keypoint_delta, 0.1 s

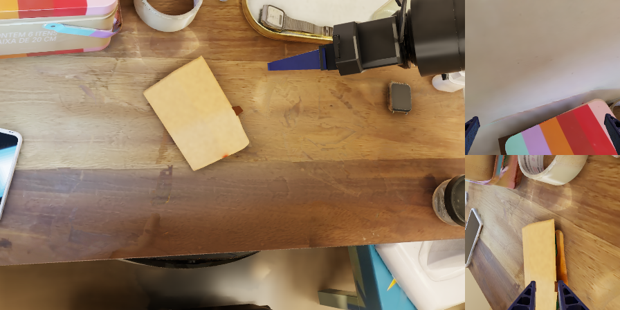R 228 612 228, -78 63 3, 60 72 36, 20. L -117 377 292, 19 57 80, 97 0 -23, 103. Camera 699, 27 95 18, 96 -27 0

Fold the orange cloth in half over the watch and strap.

R503491502498498497503504501
